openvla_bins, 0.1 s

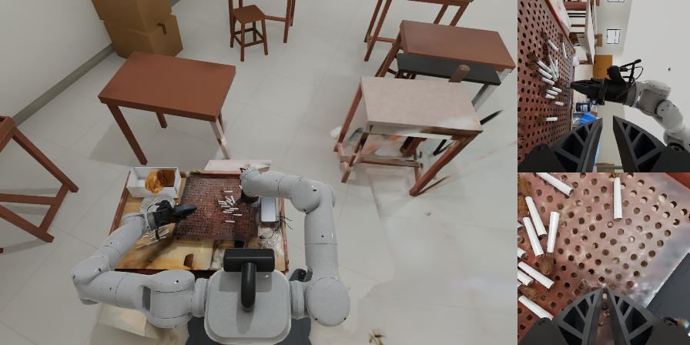R -42 149 1309, -10 43 90, 85 -43 30, 6. L -281 154 1184, 93 -28 21, 1 -57 -82, 21. Camera 1255, 2 -56 -83

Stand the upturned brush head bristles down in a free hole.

128 129 130 128 128 128 0 128 128 128 128 128 128 62
